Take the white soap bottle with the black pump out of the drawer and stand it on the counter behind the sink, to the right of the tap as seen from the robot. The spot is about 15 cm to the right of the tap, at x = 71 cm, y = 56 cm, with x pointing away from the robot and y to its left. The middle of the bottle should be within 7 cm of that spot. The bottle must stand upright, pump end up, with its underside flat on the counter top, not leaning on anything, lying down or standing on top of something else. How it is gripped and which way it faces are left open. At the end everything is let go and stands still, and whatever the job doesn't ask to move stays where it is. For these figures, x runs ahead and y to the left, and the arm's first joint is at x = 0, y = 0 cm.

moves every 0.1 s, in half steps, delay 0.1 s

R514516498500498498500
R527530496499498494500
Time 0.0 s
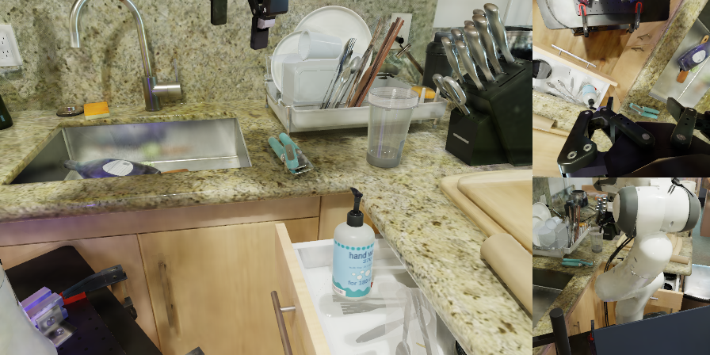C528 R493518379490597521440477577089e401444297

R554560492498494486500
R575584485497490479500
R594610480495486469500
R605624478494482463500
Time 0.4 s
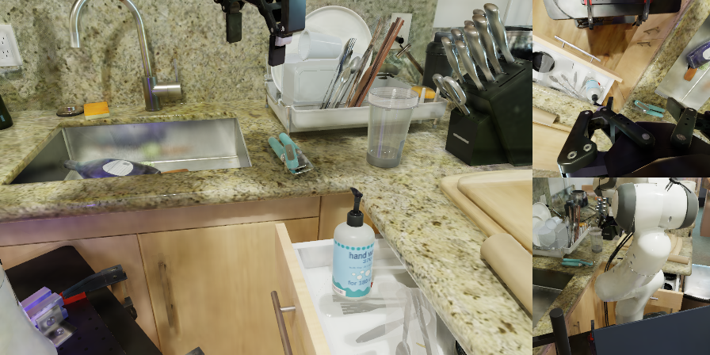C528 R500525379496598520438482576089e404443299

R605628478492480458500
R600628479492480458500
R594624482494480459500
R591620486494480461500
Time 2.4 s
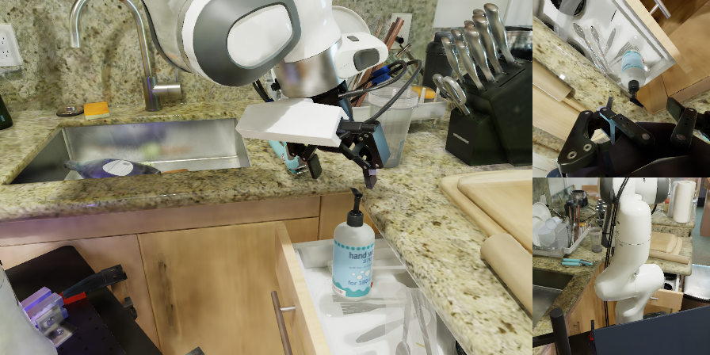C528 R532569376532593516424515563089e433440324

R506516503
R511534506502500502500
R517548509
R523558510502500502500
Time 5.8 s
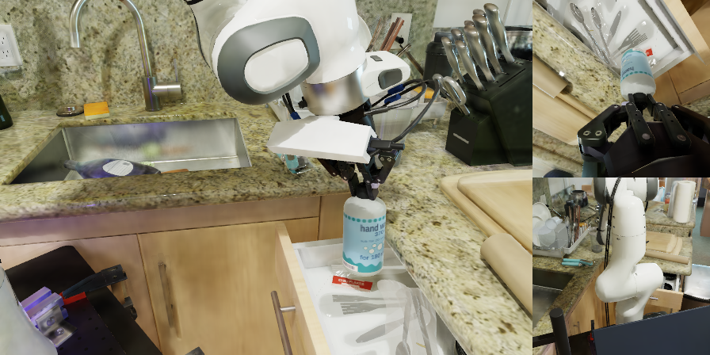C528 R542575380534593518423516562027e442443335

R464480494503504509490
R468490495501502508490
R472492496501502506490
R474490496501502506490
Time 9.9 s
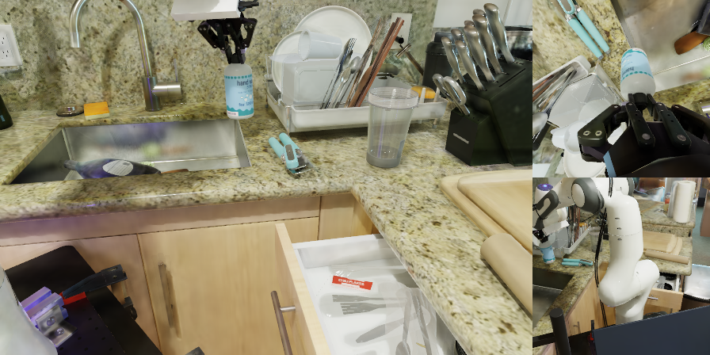C528 R484541480517591538405505529027e432446351

R426506675503486507490
R428506675503486505490
R428506677503488505490
R428506677504488503490
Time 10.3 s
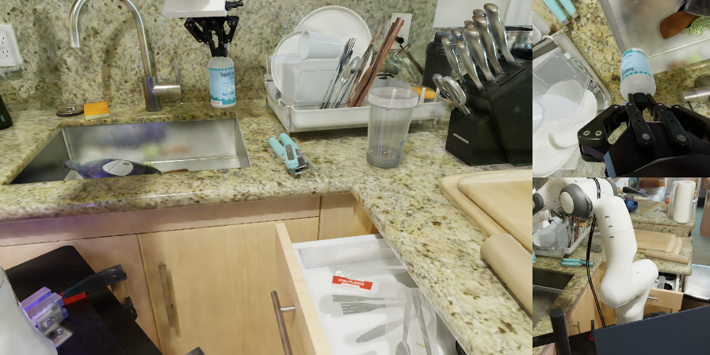C528 R471541504511590542402503521027e434454366

R432510674502490502490
R437516668502492502490
R447530656
R455544645
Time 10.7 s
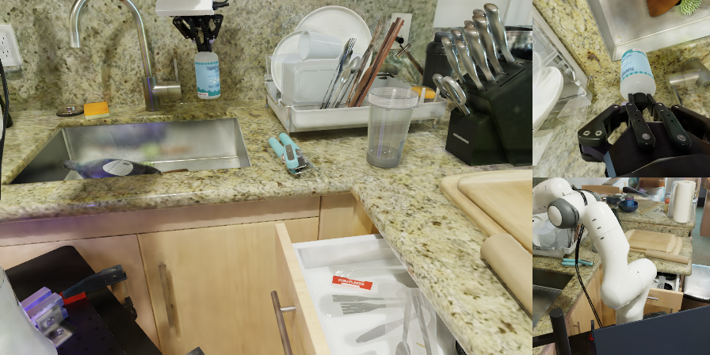C528 R459542526508590543401502514027e434468382

R472564613
R487578585
R502570555
R511554532
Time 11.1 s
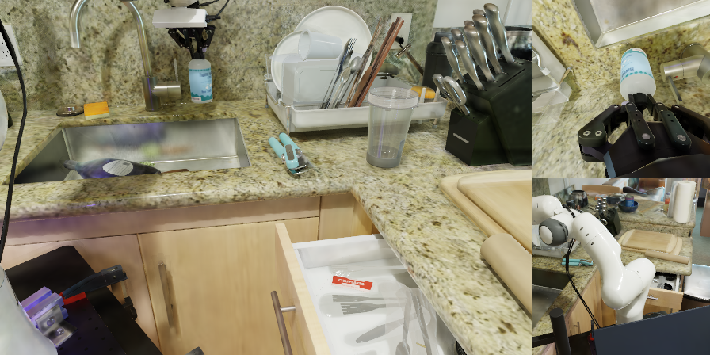C528 R452552541506590543401501513027e432486394

R513534518
R513520510
R511512506
R510512502
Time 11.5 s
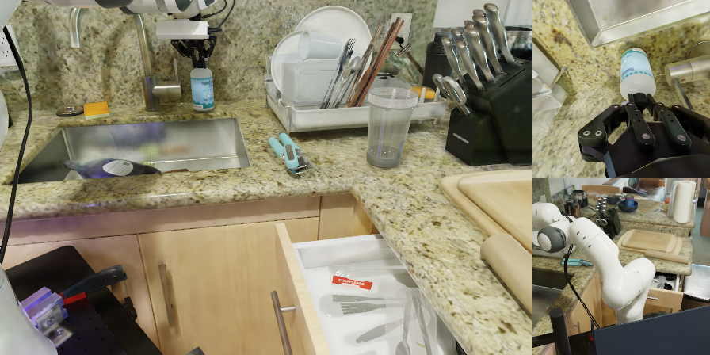C528 R452557543506590543401501513027e432493397

R510512502
R508512501
R508512501
R508512501
R508512501
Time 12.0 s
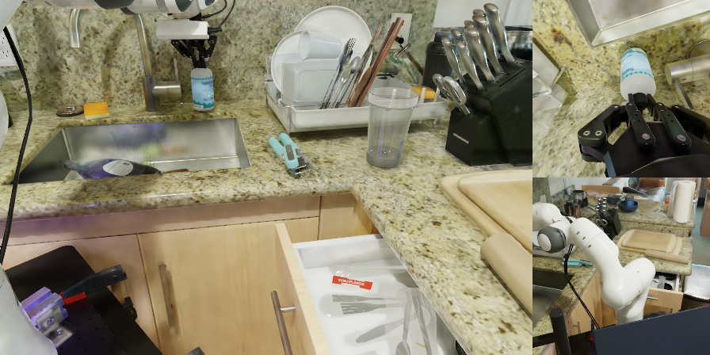C528 R452557544507590544401501513027e433493397

R508512499
R506510499
R504510499
R503510496
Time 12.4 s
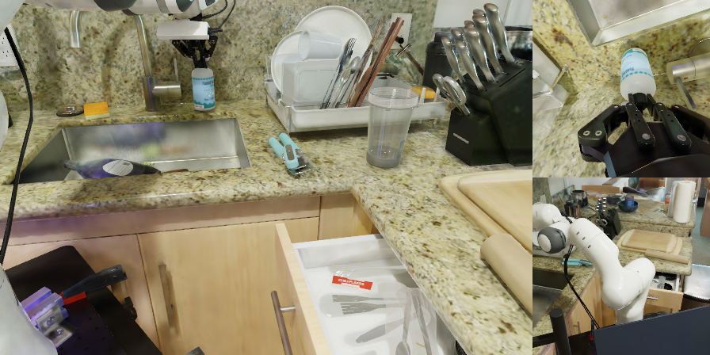C528 R453557544507590544401501515027e433494397

R503510496
R503510496
R503510496
R503510496
R503510496
R503510496
R503510496
R501510496498500500528
R501510496498500500528
R501510496498500500528
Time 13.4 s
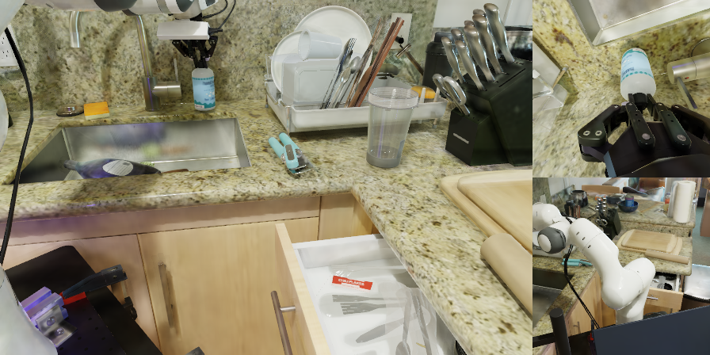C528 R453557544508590544401501515031e433494397

R496506497500500502519
R490504498500500502510
R490504498
R490502498
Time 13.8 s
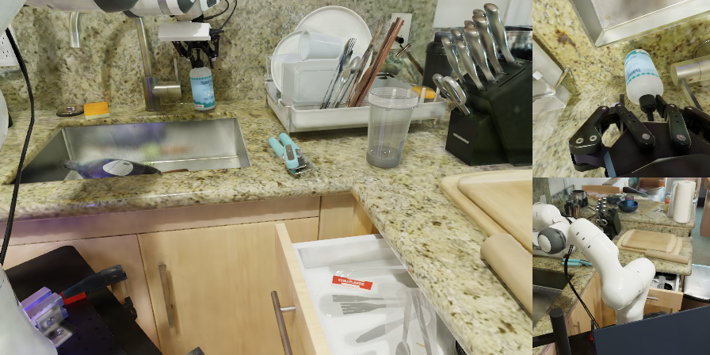C528 R454558544508590543401502515055e433494397

R494502499
R496502499
R496502497
hold
R498502498
R496488487500500502534
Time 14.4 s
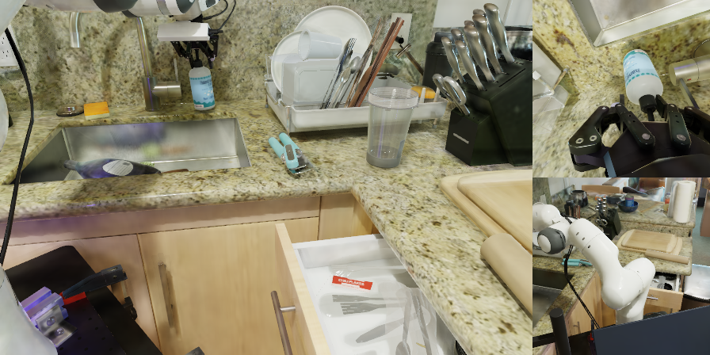C528 R453558544508590543401502515055e432494397

R494474475500500502534
R491446454500500502530
R490416436500500502520
R490388422500500500510
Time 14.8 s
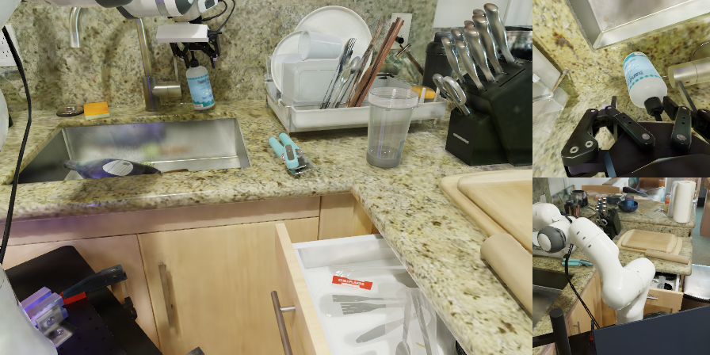C528 R453558542508590543401502515083e432491396

R492370410
R494378410
R495396416
R496426435
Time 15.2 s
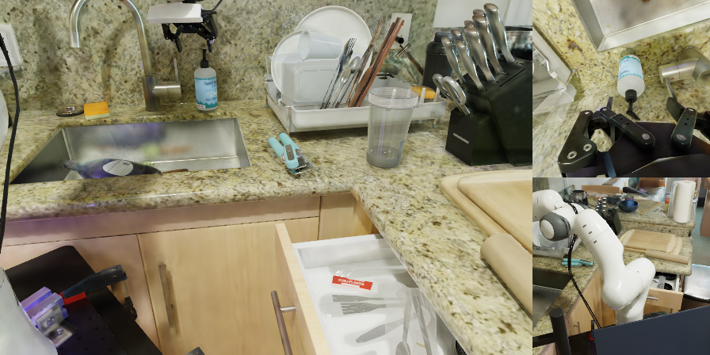C528 R451545535509590543401502515089e431477389

R497452453
R499466469
R501470482
R502468488506500503500
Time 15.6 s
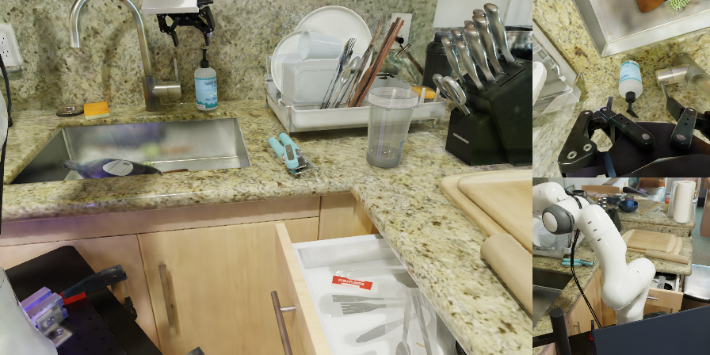C528 R451542529509591541401503515089e431470384

R502464490506500503500
R500466490
R495474491
R493486495
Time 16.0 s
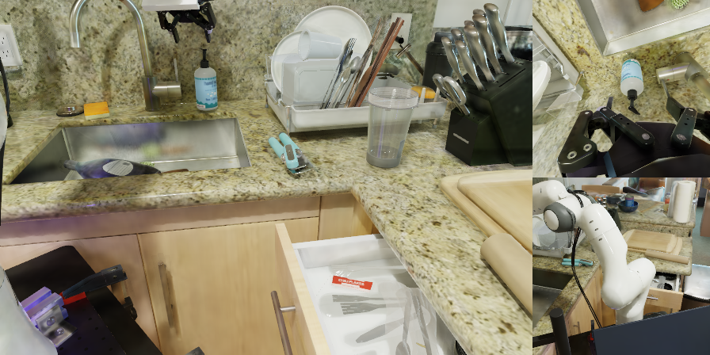C528 R452538528509590543401502516089e431468383

R494498499
R498506502
R501508504
R503504507
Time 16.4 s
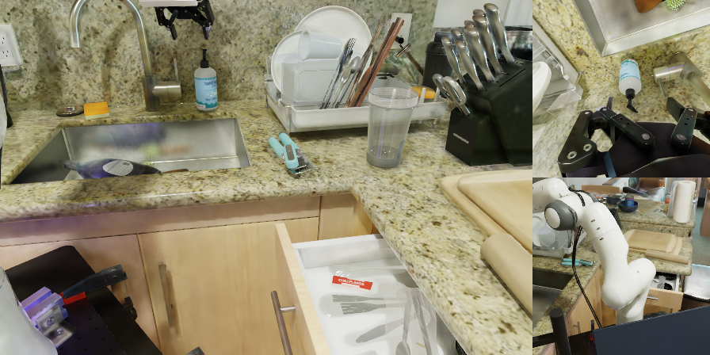C528 R451537527508590543401501516089e431467381

R503502507
R501500508
R501500508
R501500508
R501500506
R501500506
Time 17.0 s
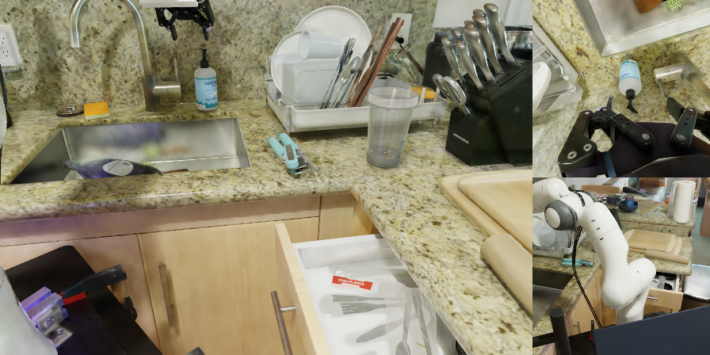C528 R451537527508590543401501515089e431467381

R501500506
R501502506
R501502506
R501502504
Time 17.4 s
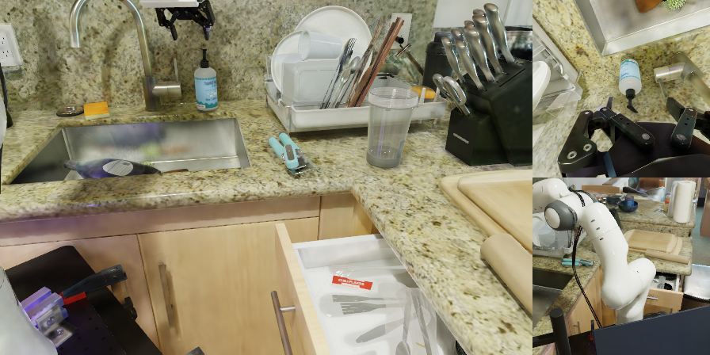C528 R451537527508590543401501515089e431467381

hold
hold
hold
hold
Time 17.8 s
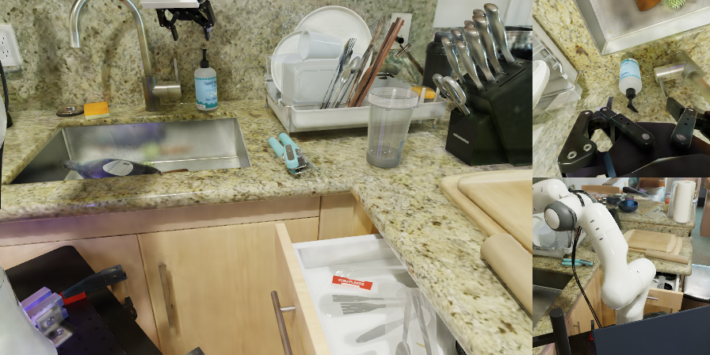C528 R451538528508590544401501515089e431468382

hold
hold
hold
hold
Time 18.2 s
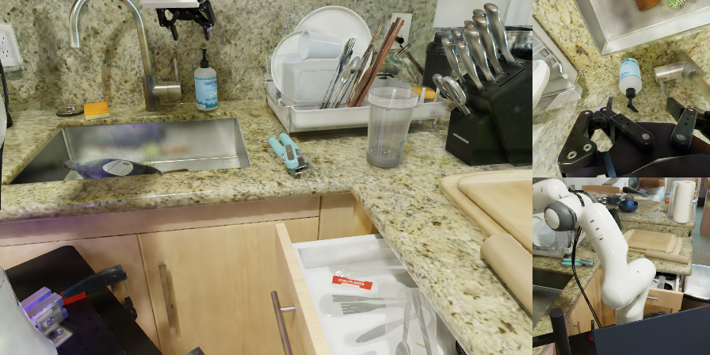C528 R451538528508590544401501515089e431468382

done
